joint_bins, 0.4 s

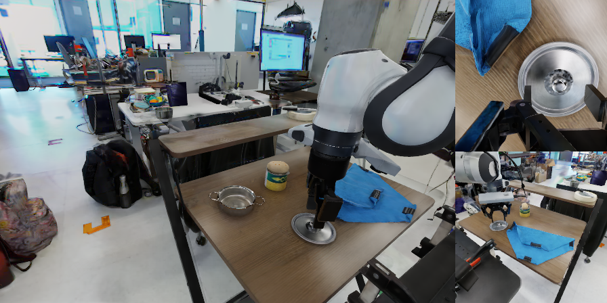R joints -13 41 15 -125 -34 163 -25, 515 61 35, -1 -1 -100, -84 54 1, 56. Camera 257 440 382, 79 -44 -43, -47 -88 4

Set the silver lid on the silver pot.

130 132 126 131 128 130 128 172
